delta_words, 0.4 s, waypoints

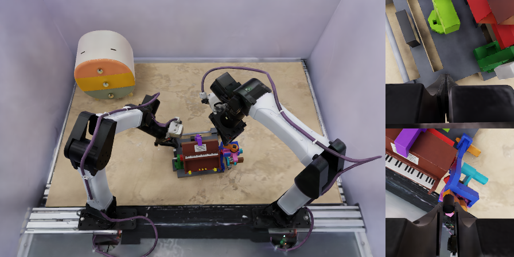R 115 762 382, -21 97 8, 78 12 61, 16. L -62 926 440, 79 58 -19, -22 -3 -98, 0. Camera 966, 0 87 49, 100 0 0

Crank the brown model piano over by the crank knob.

R right 19 down 5 away 23 tipaway 3 cw 1 tipright 3 close 16 L left 16 down 25 near 7 tipnear 2 ccw 1 tipleft 6
